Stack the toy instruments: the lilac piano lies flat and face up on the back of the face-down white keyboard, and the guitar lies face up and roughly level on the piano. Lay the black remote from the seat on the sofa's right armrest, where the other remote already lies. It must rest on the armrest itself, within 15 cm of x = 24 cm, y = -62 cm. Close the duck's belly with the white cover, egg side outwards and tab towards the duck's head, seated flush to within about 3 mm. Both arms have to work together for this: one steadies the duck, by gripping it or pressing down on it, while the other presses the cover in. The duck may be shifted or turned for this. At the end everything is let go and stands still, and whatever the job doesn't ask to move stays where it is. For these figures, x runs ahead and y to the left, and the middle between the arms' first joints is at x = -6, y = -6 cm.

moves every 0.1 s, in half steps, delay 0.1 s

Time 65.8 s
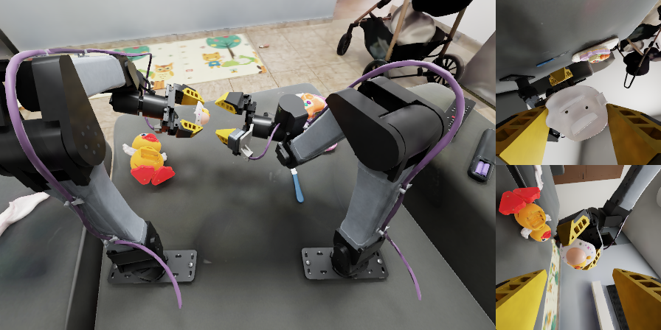C555 R478596354402493519509401510087 L470599357591538516498465594067

R500496500
hold
hold
hold
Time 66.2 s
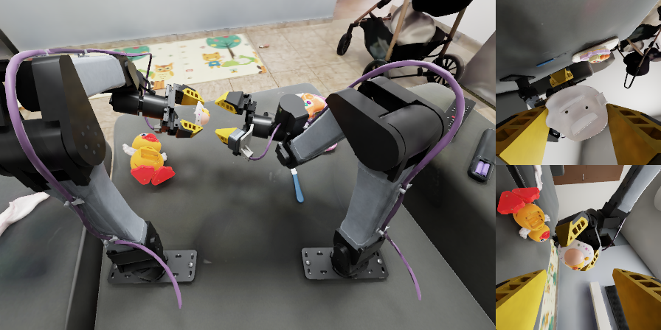C555 R478595354402492519509401508087 L470599357591538516498465594067

R482502503501500503500
R466506505503498507500
R468508506501498506500
R471510512
R477500518498506503500
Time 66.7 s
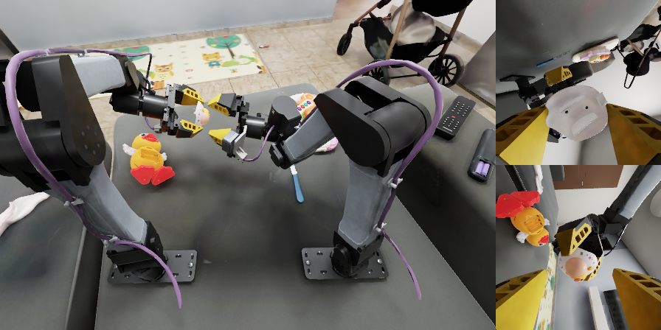C555 R473596353401491514510401506087 L470599357591538516498465594067

R474498522498508503500
R476504520494508501500
R481510519493508500500
R484512521491510499500
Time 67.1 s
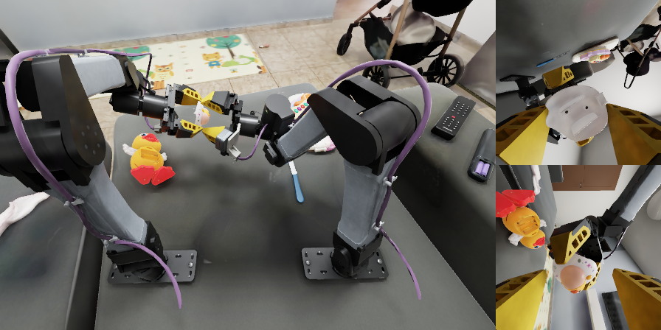C555 R469594353401488513512401504087 L470599357591538516498465594067

R486514522492510497500
R486516522490510496500
R485518524490508496500
R488520523490510496500
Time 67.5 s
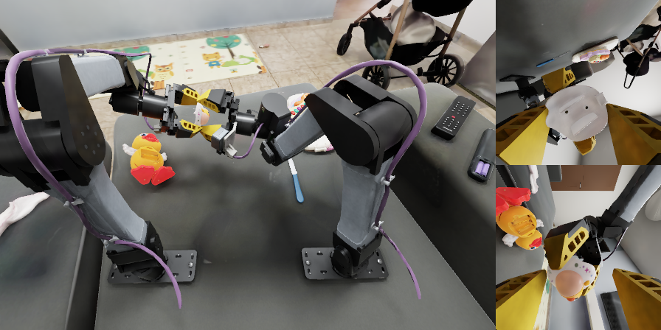C555 R467593354402487513513401503087 L469599357591538517498465594067

R492520521490510496500 L506500499
R495518518490510496500
R498518518490508496500
R498518518490508496500
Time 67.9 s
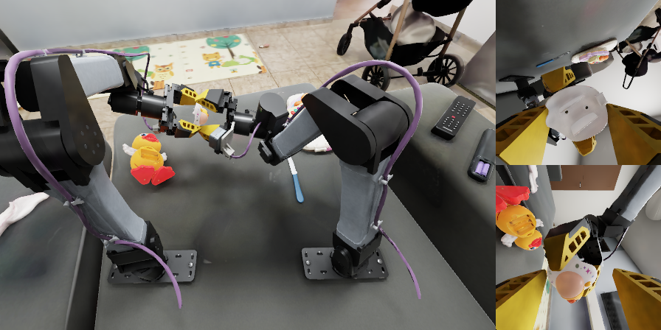C555 R465593354402487513513401503087 L469599358591538517497465594067

R498518518490508496500
R499518516490508496495
R500516512492506497495
R500512504495502497489
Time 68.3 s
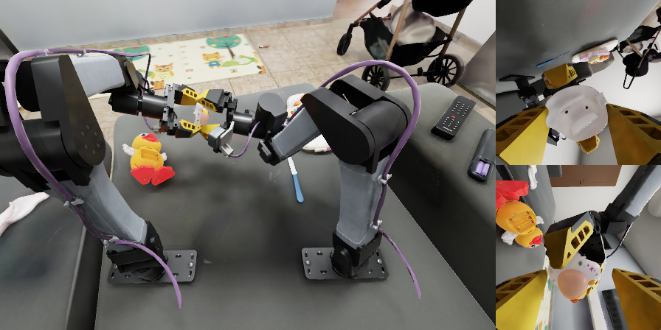C555 R465595356402489516512401505084 L469599357591538517497465594067

R500506500497500498489
R501502498500500500489
R501498498500500500489
R499498497502498501489
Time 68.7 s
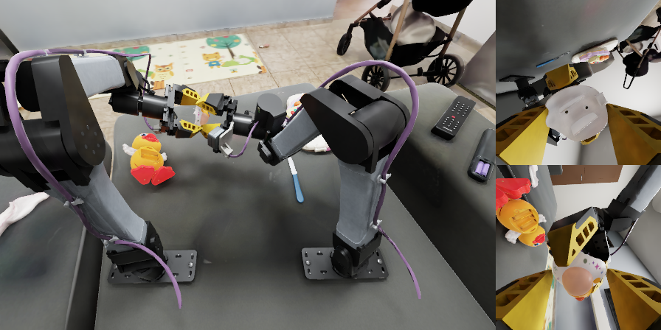C555 R465596357402490518511401507069 L469599357591538517497465594067

R499496497502498501489
R499496497502498501495
R499496497502498501495
R499496497502498501495
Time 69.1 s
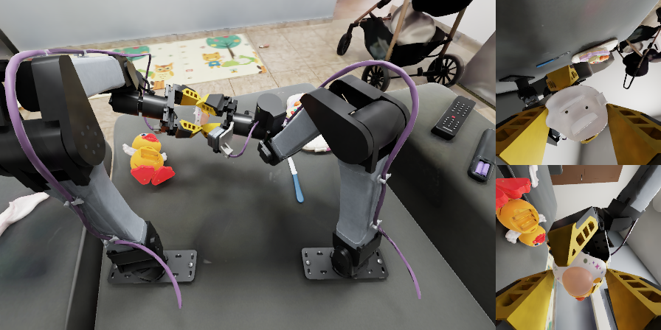C555 R465596357402490518511401507066 L469599357591538517497465594067

R499498497502498501505
R499496497
R499496497
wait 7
L500498500500500500526
L500500500500500500526
L500500500500500500515
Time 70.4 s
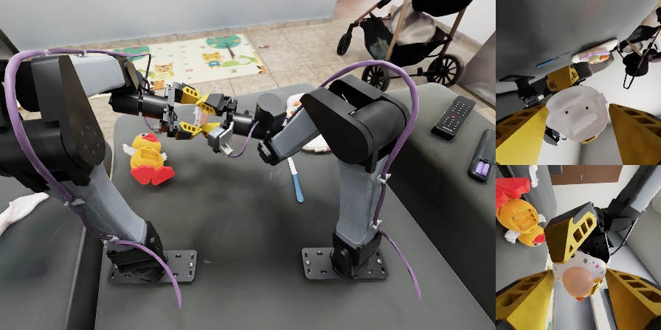C555 R465596357402490517512401507066 L469599357591538517497465594084

hold
hold
hold
R501504498 L486500500
L474500500
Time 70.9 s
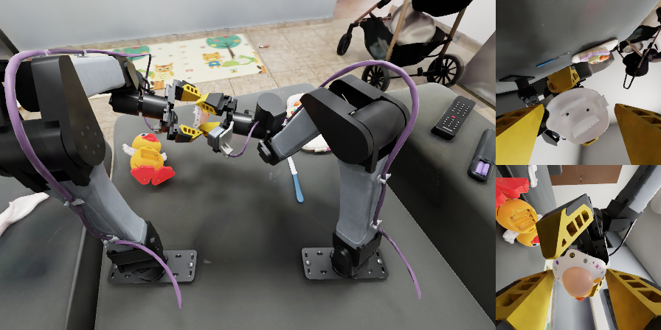C555 R465595357402489517512401506066 L469599357591538517498465594092

L460502500
R502504501 L450504504
L435510509501504506500
L427516506503508514500
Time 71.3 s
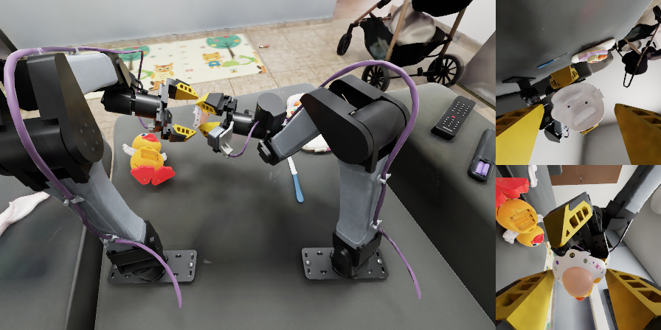C555 R465595357402489517512401506066 L465598357591538518498462592092

L426520505510514525500
L426522501514520537500
L429526500516524543500
L427530499515524547500
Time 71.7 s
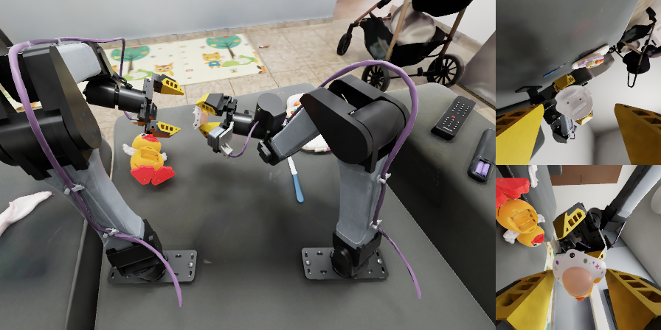C555 R465596357402489517512401506066 L454597360587546519506452588092

L423534499512526548500
L418536498510526549500
L416536502510526549500
L416538499507528549500
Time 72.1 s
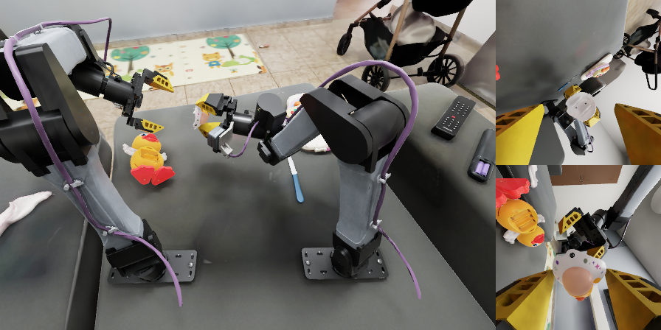C555 R465596357402489517512401506066 L444598362576562518527444579092

L414538498506528551500
L411538498506530551500
L408538499503530552500
L407538501500530552500
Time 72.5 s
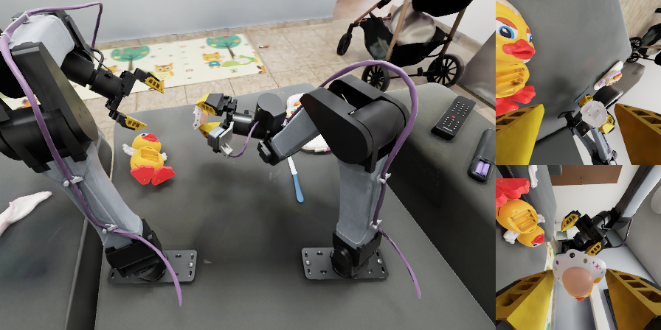C555 R465596357402489517512401506066 L434599364562577518548445568092

L406538500499530554500
L404538499497530553500
L415552496495526546500
L424566497493522538500
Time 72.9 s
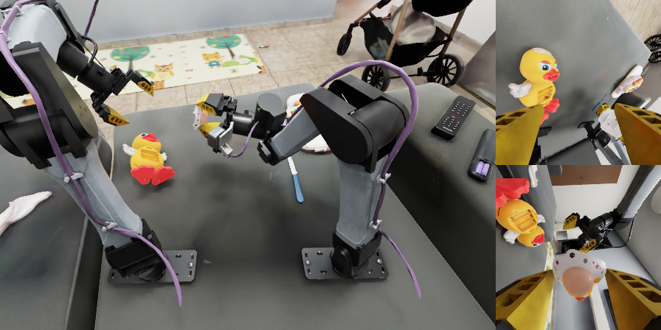C555 R465596357402489517512401506066 L424600366545588516569455557092

L443584497490514527500
L453594499491508518500
L462592500491504514500
L464572505495504511500
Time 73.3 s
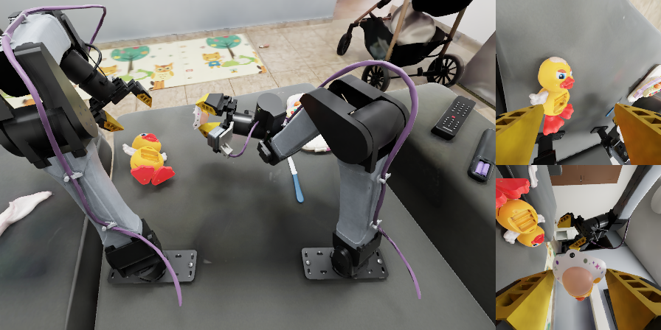C555 R465596357402489517512401506066 L420608365537592511576463553092

L464558508498502511500
L467552508498502511500
L470554502495502508500
L471550501495502508500
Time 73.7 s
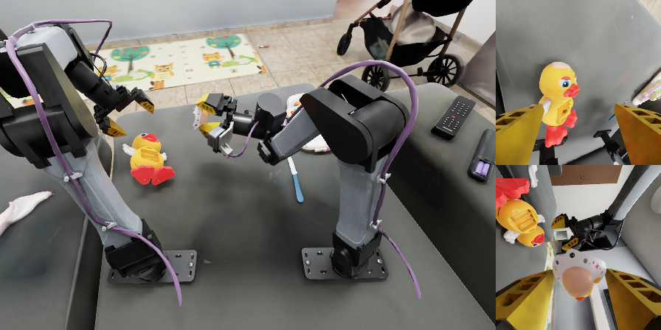C555 R465596357402489517512401506066 L419613365536592512577463552092

L471548501495500508500
L472550499493500507500
L473550497493500507500
L473544497493500507500
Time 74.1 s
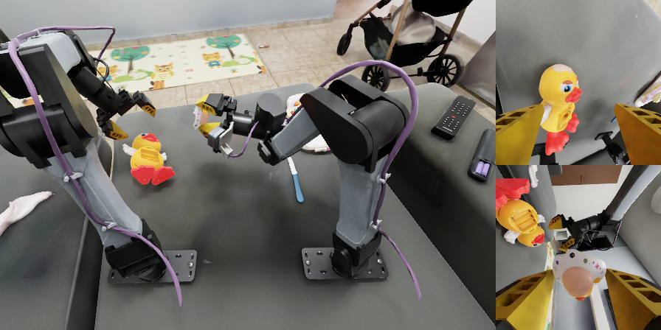C555 R465596357402490517512401507066 L419616366536592512577463552092

L473540497493500507500
L473534497493500507500
L473532497493500507500
L474532496491500506500
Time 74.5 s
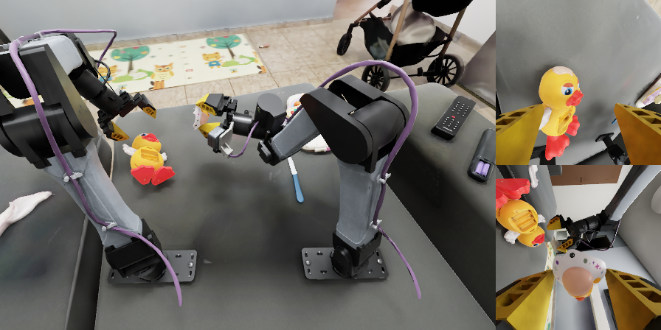C555 R465596357402490517512401507066 L418617366536592513577463552092

L475532494491500506500
L480530494491500506500
L486522496494502506500
L494510498
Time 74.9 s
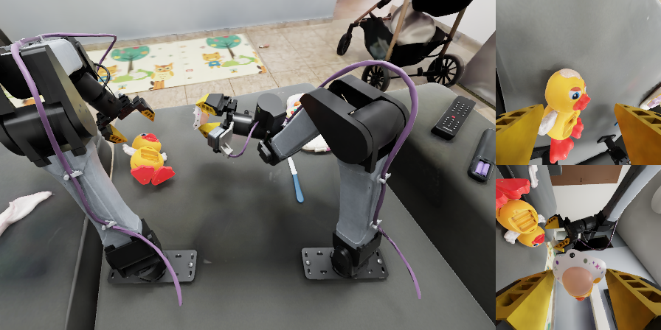C555 R465596357402490517512401507066 L416620366533594511578466553092

hold
hold
hold
hold
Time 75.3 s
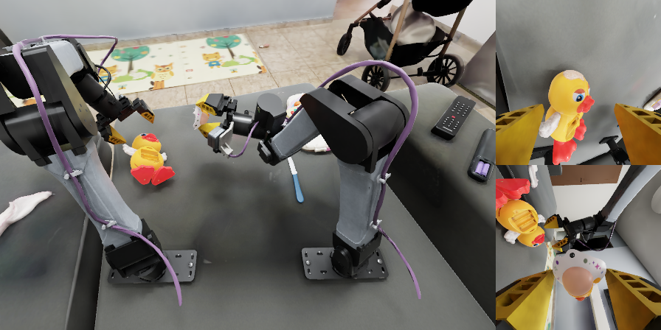C555 R465596357402490517512401507066 L415621365532594509579468552092

L506520502501496498500
L510542504501494498500
L510538504499494497500
L506536509503494499500
L500532514504494500500
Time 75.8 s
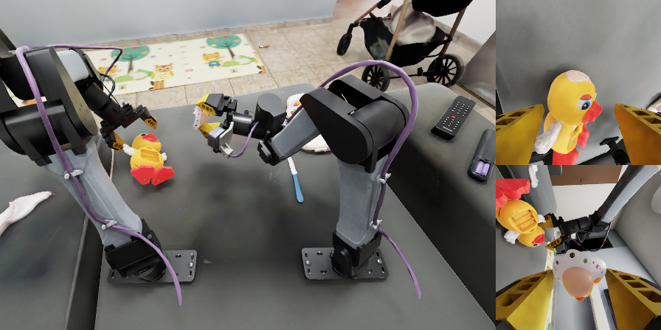C555 R465596357402490517512401507066 L416627364533594508578468553092

L502536508
L502528508
L502524508
L503520507
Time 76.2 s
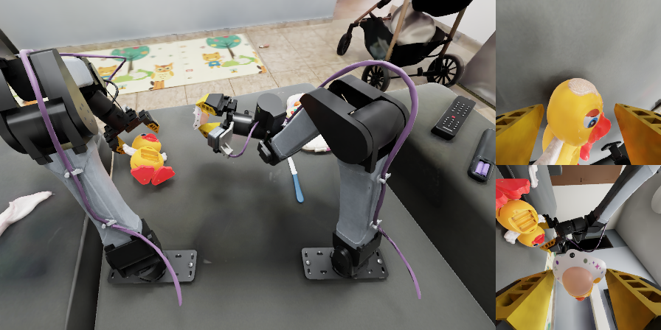C555 R465596357402490517512401507066 L415632365532594509578468554092

L504520505
L505516503
L505516503
L505516503
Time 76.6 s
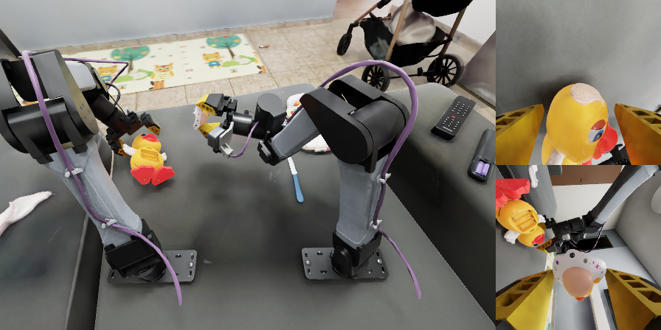C555 R465596357402490517512401507066 L415635365532594510578468554092

L505518503
L505514503
L505510503
L505504503
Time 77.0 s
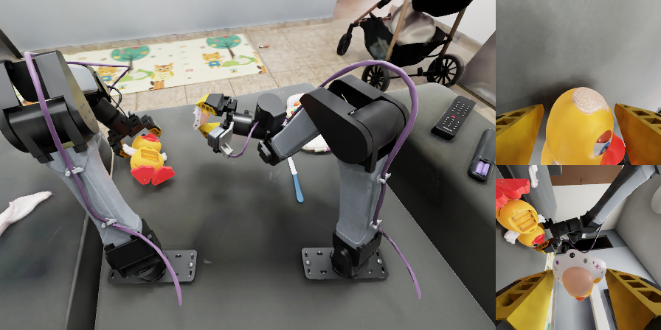C555 R465596357402490517512401507066 L415637365532594510578468554092

L506502502
L506502499
L506502499499496497492
L506500499499498497492
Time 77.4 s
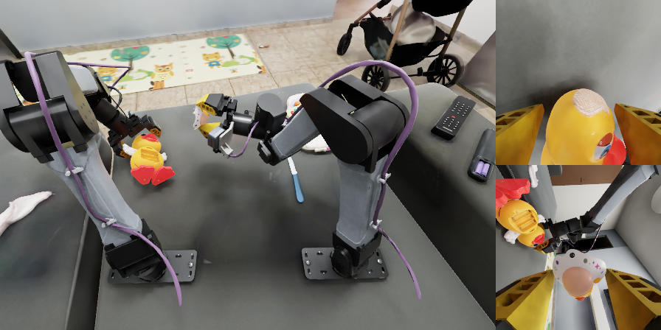C555 R465596357402490517512401507066 L415638365532594510578468554090

L504498500499498497485
L504500500498500499485
L506500499498500499485
L504500498498500499492
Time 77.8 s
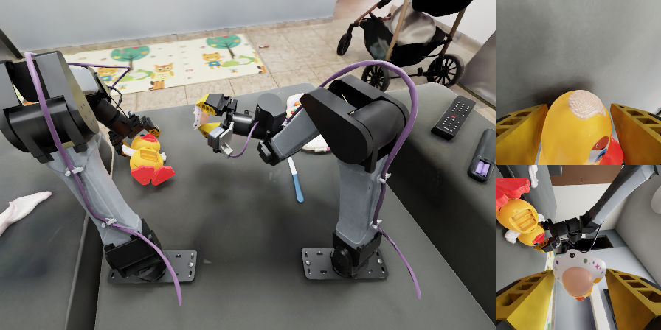C555 R465596357402490517512401507066 L415638366532594511577468555081

L504500498498500499492
L504500498498500499492
L503500499
L503500499
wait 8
R487510487497500486500
R474520474496500472500
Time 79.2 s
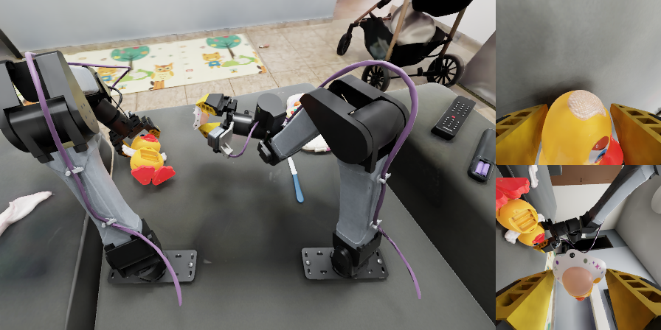C555 R465596357402490517511401507066 L415638366532594511577468555081

R461528461494500456500 L503492499500502500490
R453522454496502450500 L506484499
R456522458497504444500 L522484495500518500490
R456528468497506441500 L532484494502532501490
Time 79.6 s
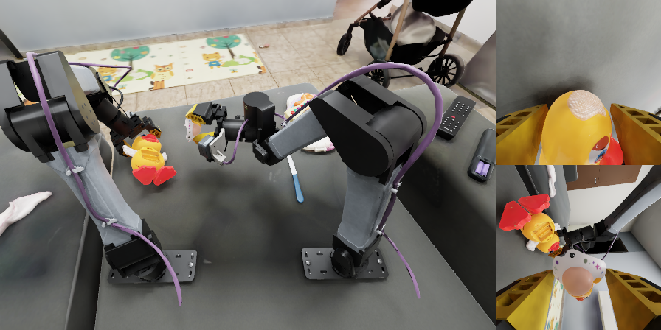C555 R459601349401508513493401512066 L416638365533594509577468555081

R459530472498508440500 L541484491504542500490
R464530468498506440500 L542482489506548502490
R467528463499506438500 L543484484506550502490
R470522462499504438500 L543484480503552502490
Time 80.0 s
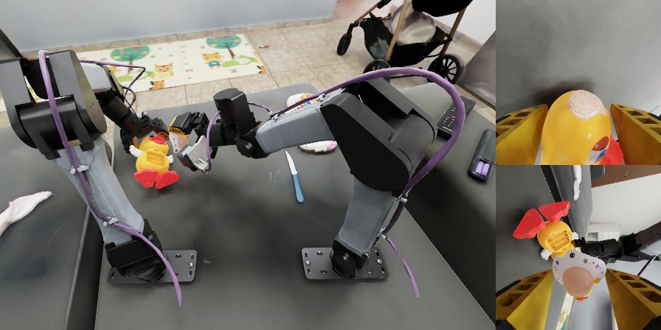C555 R450608344407535513467407515066 L425638364535594502586467539081

R474518462500504441500 L541484476503552502490
R481522467499504445500 L535484475503548502490
R491534473499504450500 L523484474503538502490
R498544477497504453500 L517486473503534502490
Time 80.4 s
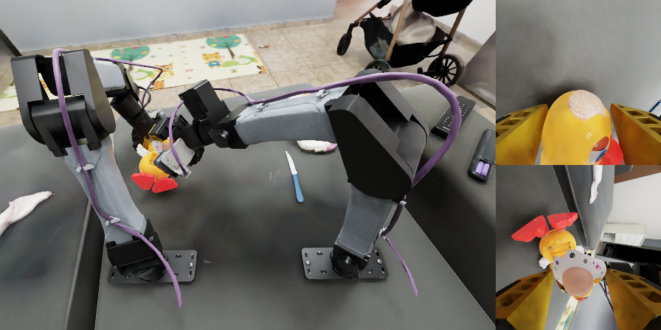C555 R443608337418555513446417516066 L433637363535593495592466517081

R502540482498502458500 L515488472502530504490
R499526483500500467500 L514490474502528504490
R498512485501500472500 L512490474502526504490
R497506486501498477500 L506488475502522504490
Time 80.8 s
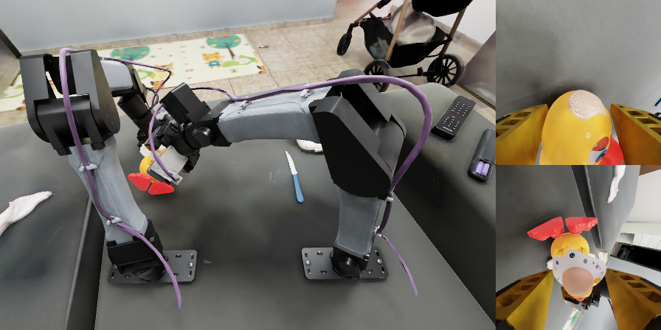C555 R442615335429569512433428519066 L437638361535593490594465505081

R499502490502498482500 L501494479504516505490
R503500495503498488500 L498500480504514505490
R506498494504498490500 L496504481504512505490
R503494495503498492500 L495504482504510505490
